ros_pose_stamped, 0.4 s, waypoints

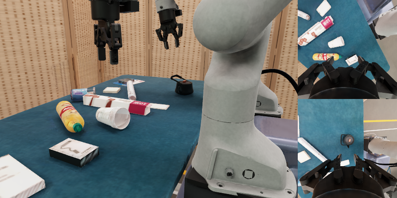R 342 -282 251, -21 3 -98, -98 5 21, 44. L 339 227 240, 1 1 -100, -85 53 -1, 85. Camera -56 749 325, 43 -85 -30, -89 -45 -1
right_pose: {position: {x: 0.3416, y: -0.2817, z: 0.2511}, orientation: {x: 0.684, y: -0.722, z: -0.082, w: 0.068}}
right_gripper: {position: 0.0437}
left_pose: {position: {x: 0.3386, y: 0.2273, z: 0.2404}, orientation: {x: -0.486, y: 0.874, z: 0.001, w: 0.008}}
left_gripper: {position: 0.0849}

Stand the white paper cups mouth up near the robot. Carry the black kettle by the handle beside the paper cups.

right_pose: {position: {x: 0.3607, y: -0.3054, z: 0.2100}, orientation: {x: 0.663, y: -0.721, z: -0.152, w: 0.130}}
right_gripper: {position: 0.0442}
left_pose: {position: {x: 0.3467, y: 0.2032, z: 0.1905}, orientation: {x: -0.285, y: 0.958, z: 0.000, w: 0.008}}
